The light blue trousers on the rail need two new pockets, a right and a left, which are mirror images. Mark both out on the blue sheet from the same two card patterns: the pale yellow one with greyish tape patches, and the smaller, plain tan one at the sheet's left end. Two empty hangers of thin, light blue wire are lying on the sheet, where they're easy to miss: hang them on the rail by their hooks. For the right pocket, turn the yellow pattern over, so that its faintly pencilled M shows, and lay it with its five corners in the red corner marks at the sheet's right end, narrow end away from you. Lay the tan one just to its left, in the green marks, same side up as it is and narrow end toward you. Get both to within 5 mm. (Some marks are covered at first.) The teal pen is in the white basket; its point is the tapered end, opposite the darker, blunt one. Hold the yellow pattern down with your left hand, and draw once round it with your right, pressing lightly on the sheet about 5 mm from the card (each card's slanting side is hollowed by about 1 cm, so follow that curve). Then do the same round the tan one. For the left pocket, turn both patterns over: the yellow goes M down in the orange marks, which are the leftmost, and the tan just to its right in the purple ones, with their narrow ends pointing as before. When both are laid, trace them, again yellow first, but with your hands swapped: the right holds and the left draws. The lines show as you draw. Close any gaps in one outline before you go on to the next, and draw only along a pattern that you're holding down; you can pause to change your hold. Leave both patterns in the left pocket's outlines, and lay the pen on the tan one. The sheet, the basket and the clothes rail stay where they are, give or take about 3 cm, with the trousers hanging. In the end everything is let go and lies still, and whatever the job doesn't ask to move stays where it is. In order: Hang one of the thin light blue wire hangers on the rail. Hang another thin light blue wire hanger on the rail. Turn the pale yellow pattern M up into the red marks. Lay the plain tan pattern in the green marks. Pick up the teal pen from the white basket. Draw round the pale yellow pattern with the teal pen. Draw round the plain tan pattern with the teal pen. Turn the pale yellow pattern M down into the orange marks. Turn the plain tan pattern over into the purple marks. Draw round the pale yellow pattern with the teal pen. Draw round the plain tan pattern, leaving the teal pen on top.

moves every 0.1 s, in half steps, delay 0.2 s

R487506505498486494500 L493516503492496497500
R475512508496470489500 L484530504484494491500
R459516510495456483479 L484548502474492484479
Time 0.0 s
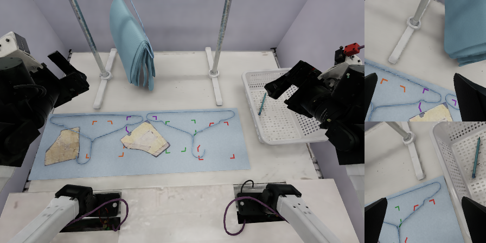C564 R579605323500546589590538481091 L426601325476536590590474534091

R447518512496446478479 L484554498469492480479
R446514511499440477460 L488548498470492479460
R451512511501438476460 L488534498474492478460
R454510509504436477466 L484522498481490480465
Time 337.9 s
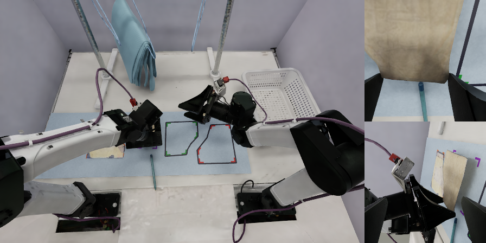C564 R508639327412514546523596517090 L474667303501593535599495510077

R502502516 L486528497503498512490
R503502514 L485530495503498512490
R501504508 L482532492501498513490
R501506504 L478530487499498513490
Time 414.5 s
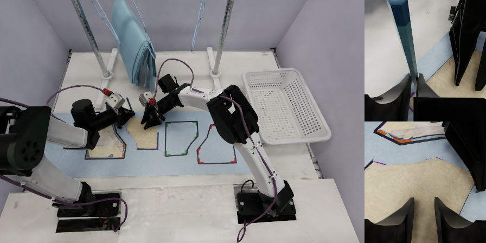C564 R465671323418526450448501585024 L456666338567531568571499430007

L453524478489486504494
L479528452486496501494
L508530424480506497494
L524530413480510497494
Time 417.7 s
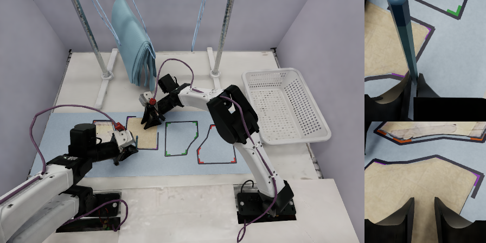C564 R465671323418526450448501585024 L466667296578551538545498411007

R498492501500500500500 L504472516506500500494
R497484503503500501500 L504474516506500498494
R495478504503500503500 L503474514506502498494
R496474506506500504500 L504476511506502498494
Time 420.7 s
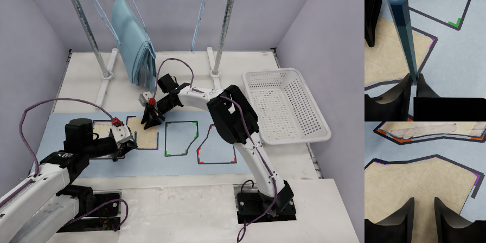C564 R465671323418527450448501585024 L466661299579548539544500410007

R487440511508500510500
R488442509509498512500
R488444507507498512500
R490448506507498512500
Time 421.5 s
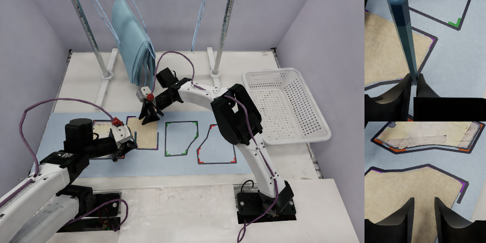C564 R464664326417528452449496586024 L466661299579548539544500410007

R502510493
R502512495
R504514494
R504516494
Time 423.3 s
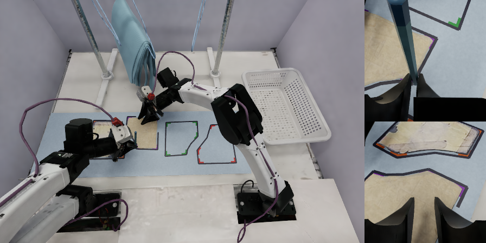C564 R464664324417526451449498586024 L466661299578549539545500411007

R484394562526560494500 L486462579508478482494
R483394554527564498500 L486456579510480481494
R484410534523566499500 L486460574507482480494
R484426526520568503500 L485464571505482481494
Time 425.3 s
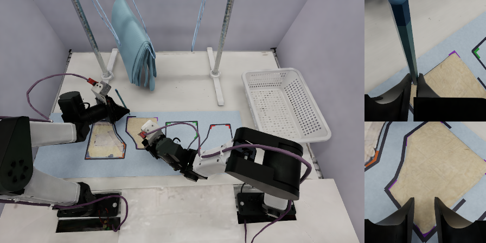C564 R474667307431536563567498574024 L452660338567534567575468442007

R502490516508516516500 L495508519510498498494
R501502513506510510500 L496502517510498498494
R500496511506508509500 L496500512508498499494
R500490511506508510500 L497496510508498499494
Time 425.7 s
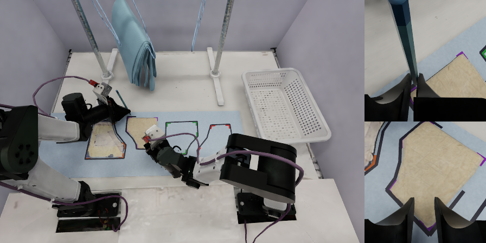C564 R475668305435531569573500569024 L452664340566533567575467443007

R498488512506508510500 L497494508506498500494
R498492512506508510500 L496494506
R499496513506508510500 L497498503
R498496512506508510500 L497498503
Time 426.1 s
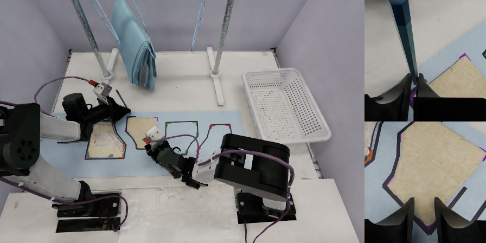C564 R475670305435532569573499569024 L452664341566532568575468442007

R500496511506508510500 L497498503
R502496510505508507500
R504496509504508505500
R504496509503508503500
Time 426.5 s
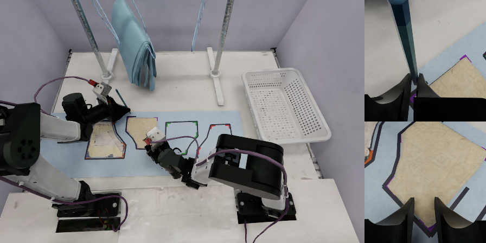C564 R475671306434529570573501568024 L451663341566531569575469442007

R506496510503508503500 L501504497
R504496509503508503500 L501504497
R504496509503508503500
R506496509503506503500
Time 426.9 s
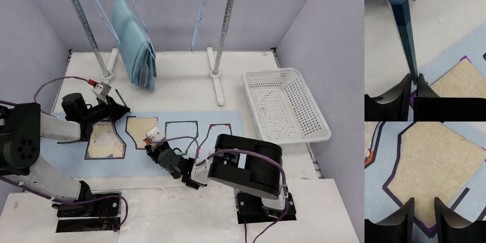C564 R474671306434528570573501568024 L451663341566530569575469442007

R506496509503506501500
R505496507
R504498505
R501498504
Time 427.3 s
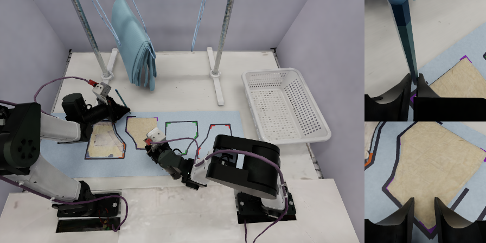C564 R474671306435527571574501567024 L451663341566530569575469442007

hold
hold
hold
hold
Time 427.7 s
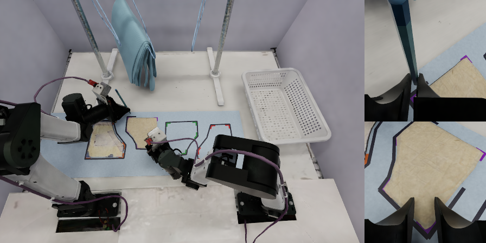C564 R475671307436527572575501566024 L451664341566530569575469442007

hold
R500502500
R502508499499500498500
R502514499
R503518497499500496500
R504518499
R503518497
R504518499498500494500
R503518497498498494500
R504518499498498494500
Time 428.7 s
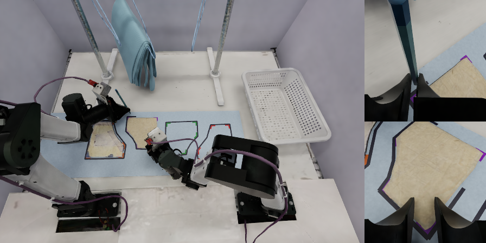C564 R475671307437526573576501566024 L451664341566530569575469442007

R503518497498498494500
R503516497498498494500
R502516495498498494500
R503516497497498493500
R503516497497498493500
R503516497497498493500 L500522496
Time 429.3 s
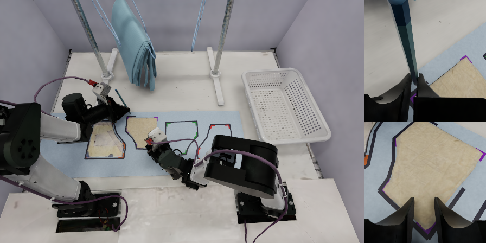C564 R475671307437526573576501565024 L451664341566530569575469442007

R503516497497498493500 L502542495500498500494
R503516497498498494500 L505542485494496500494
R503516497498498494500 L506524483490494502494
R502516495498498494500 L526520483486502501494
R502516495498498494500 L549522487483512500494
R503514497498498494500 L559522487484518498494
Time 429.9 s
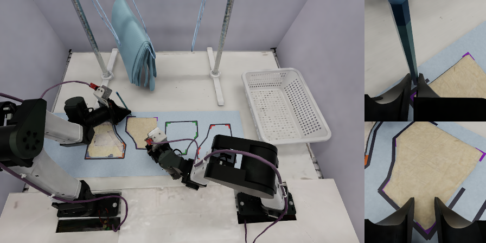C564 R475671307437526573576501565024 L451667341566529569575468442007

R503516497498498494500 L560522489485518500494
R503514497498498494500 L553522492487516499494
R503516497498498494500 L550522491487514501494
R503516497498498494500 L551520493487514501494
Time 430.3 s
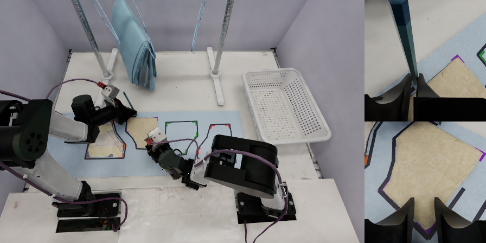C564 R475671307437526573576501565024 L459667340570531565572467438007

R503516497498498494500 L553520492487514501494
R502516495498498494500 L552520495487514501494
R503516497498498494500 L550520495490512502494
R503516497498498494500 L550520495490512502494
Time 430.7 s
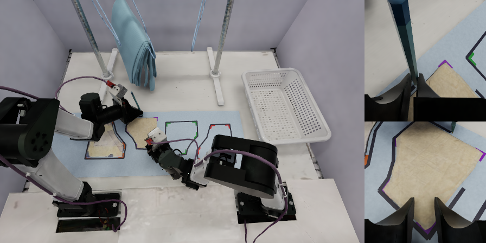C564 R475671307437526573576501565024 L465667340574531560567467434007

R503514497498498494500 L550520495490512502494
R502516495498498494500 L550520495490512502494
R502516495498498494500 L550520495491512504494
R503514497498498494500 L550520495491512504494
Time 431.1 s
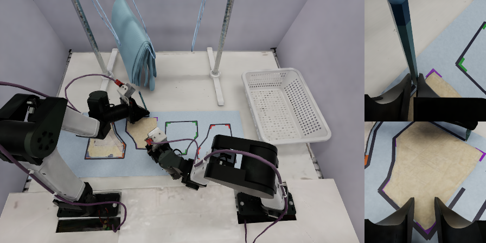C564 R475671307437526573576501565024 L473667340578531554562467429007

R503514497498498494500 L550520495489512504494
R503516497498498494500 L552520496491510504494
R503516497498498494500 L552520496491510504494
R503514497498498494500 L536518466493514503494
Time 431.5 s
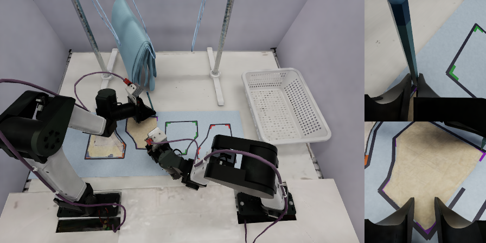C564 R475671307437526573576501565024 L480667340582531549557467425007

R503516497498498494500 L515516436494516500494
R502516495498498494500 L501516437494514500494
R503514497498498494500 L498516430492514501494
R503514497498498494500 L499516438493514503494
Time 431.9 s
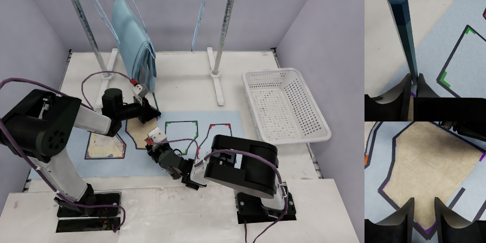C564 R475671307437526573576501565024 L485667339584531545554467423007

R503516497498498494500 L500516435493514503494
R502514495498498494500 L503516432493516503494
R502514495498498494500 L505516431494516502494
R503516497498498494500 L507516431495518504494
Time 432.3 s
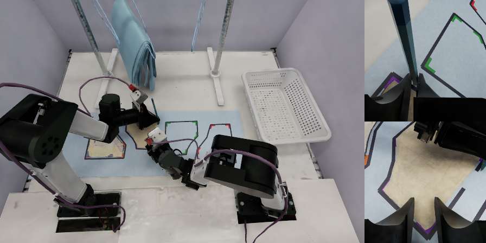C564 R475671307437526573576501565024 L484667330586530541550466421007

R503516497498498494500 L509518425493518505494
R503516497498498494500 L508520424489520504494
R503514497498498494500 L508522422487520505494
R503514497498498494500 L507524420486520503494
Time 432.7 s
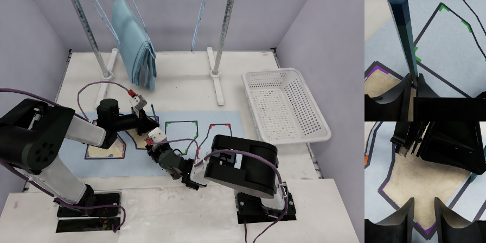C564 R475671307437526573576501565024 L484667325587530539548466419007

R503514497498498494500 L505506448491510506494
R503516497498498494500 L503492475497502503494
R503516497498498494500 L501490491
R499500498497498499500 L502482506503498503494
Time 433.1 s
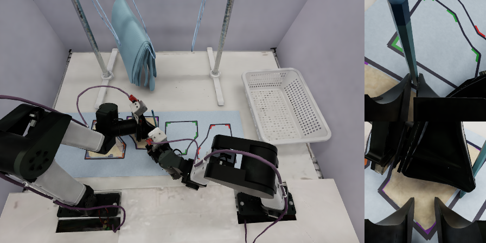C564 R475671307437526573576501565024 L484667318589531534543465417007

R495488498500500504500 L504478511507500502494
R494478500500500506500 L506472515509502501494
R491472499502500510500 L507470519510502498494
R491466504503500512500 L508468520512504497494
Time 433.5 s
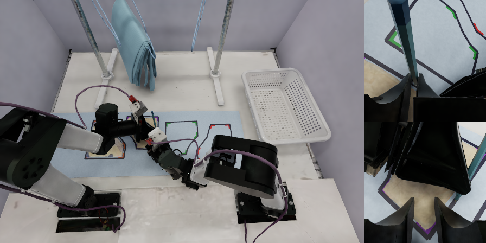C564 R475671307437526573576501565024 L484667316588534534545464419007

R490460502503500514500 L508466525514504497494
R489454504504500516500 L508464525514504497494
R486450503504500516500 L508462525516504496494
R487448505505500517500 L509464522516504496494
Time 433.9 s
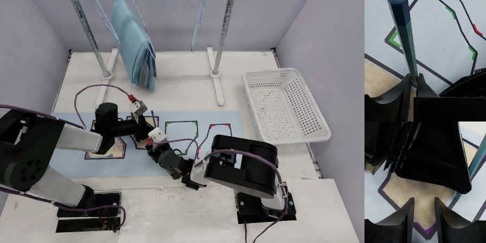C564 R475671307437526573576501565024 L484666316588534534545463419007

R486446503505500517500 L508464520514504497494
R487442505505500517500 L508462520514504497494
R486442503505500517500 L508462520514504497494
R486444503505500517500 L508464520514504497494
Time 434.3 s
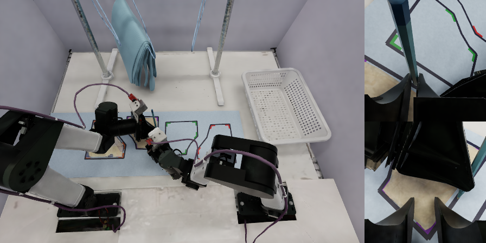C564 R475671307437526573576501565024 L484665317588534534545464419007

R486444503505500517500 L507470519512504497494
R487444505505500517500 L507472517512504497494
R487442505505500517500 L507472519512504497494
R487444505504500516500 L507470519514504497494
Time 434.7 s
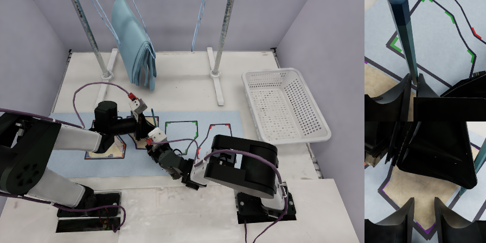C564 R475671307437526573576501565024 L484664317588534534545464418007

R486448503504500516500 L507472517514504497494
R488458503503500514500 L506482509510504498494
R492478501502500510500 L504492500506504498494
R494490502500500506500 L504496499
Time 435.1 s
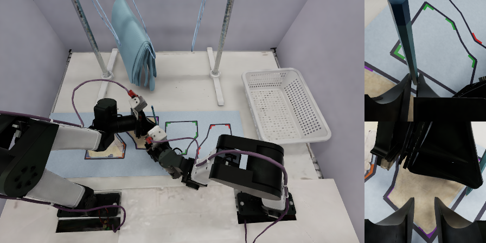C564 R474667307436523573576503565024 L485662319588532535545466417007

R496492501
R496494501
R496496500
hold
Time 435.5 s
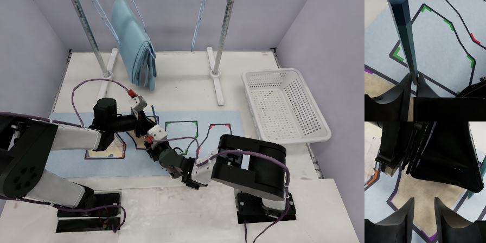C564 R474665307435521573576505565024 L485661319589531534543468416007

hold
hold
hold
L499504498
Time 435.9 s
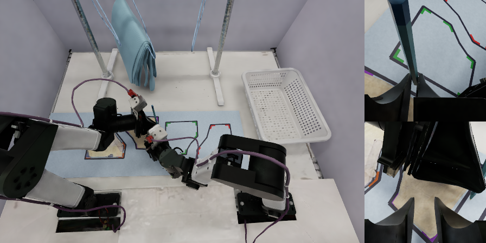C564 R473664307435520573575506565024 L485660320589530534543468415007

L499504498
L499504498
L497504499
L499504498
L499504498
L499504498
L499504498
R508498493 L508498503506504515494
R516492485 L520490507515510526494
R526496479497504499500 L512500504519514542494
R535498473497506499500 L502510493519516553494
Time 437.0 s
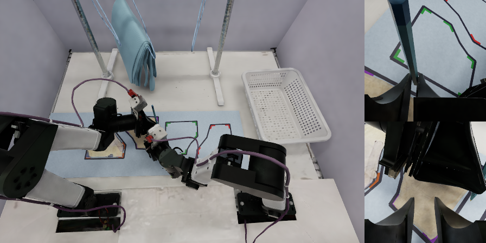C564 R473664307435520573575506565024 L485660320589530534543469415007

R542506470496508495500 L488522485517516558494
R545514472498508494500 L482528481512516562494
R546514475498508494500 L480522482514518563494
R547514477498508494500 L476514484516520562494
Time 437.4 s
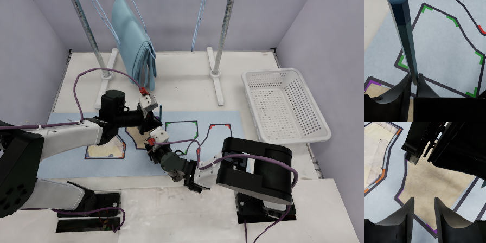C564 R475663304435520573575507565024 L488659321585544530539488409007

R543508479498508494500 L469514482516522562494
R539502480499508498500 L460516481514524563494
R538500481499508498500 L455518483512524564494
R539506480500508496500 L450516483511526565494
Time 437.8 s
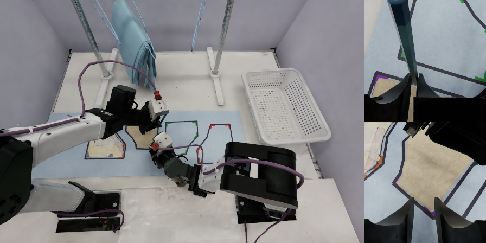C564 R478664300436522574576506564024 L488660320574562526530505405007

R540506482500508496500 L447516485509526565494
R540506482500506496500 L444518483507528566494
R541504484499506496500 L438524484503528568494
R541504484499506498500 L433524483501528568494
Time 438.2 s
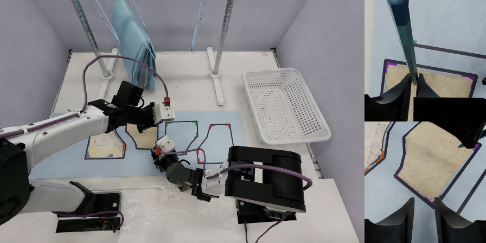C564 R480664298437522574577506564024 L484660320562575524517517403007

R539504485499508498500 L429520485499530569494
R541508484499508498500 L428514487499530567494
R541510484497508499500 L428510492499530567494
R542508486497508499500 L426510493498530565494
